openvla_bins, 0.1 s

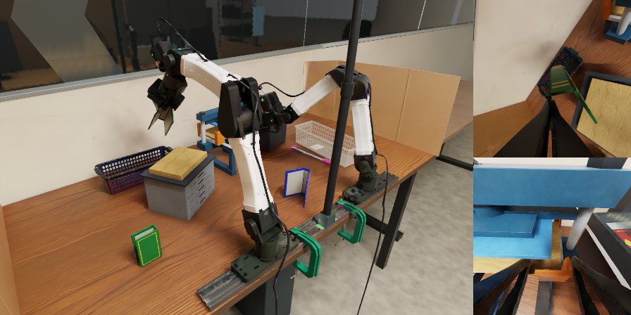R 36 -140 1285, -63 7 77, 72 -33 61, 58. L -257 -160 994, -46 43 78, 81 57 16, 3. Camera 646, -1 -88 -47

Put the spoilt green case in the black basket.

128 128 128 128 128 128 160 117 128 133 124 132 142 0
